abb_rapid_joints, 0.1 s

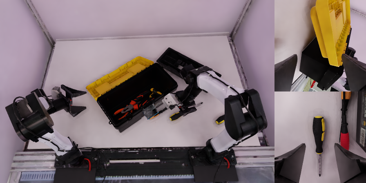R joints 19 89 57 -63 -29 -100, 213 -179 74, -22 43 -88, 88 47 1, 61. L joints 33 93 35 -16 62 -31, 277 297 74, 60 -67 -43, 44 -17 88, 88. Camera -199 -9 956, 51 3 -86, -1 -100 -4
T_ROB_R: MoveAbsJ [18.9,88.7,57.5,-63.5,-29.1,-100.3], vmax, fine, tool0;
T_ROB_R: g_MoveTo 60.7;
T_ROB_L: MoveAbsJ [33.4,93.1,35.5,-16.0,62.2,-30.7], vmax, fine, tool0;
T_ROB_L: g_MoveTo 87.9;

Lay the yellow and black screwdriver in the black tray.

T_ROB_R: MoveAbsJ [19.3,91.8,53.5,-57.0,-29.6,-99.8], vmax, fine, tool0;
T_ROB_R: g_MoveTo 60.6;
T_ROB_L: g_MoveTo 88.3;
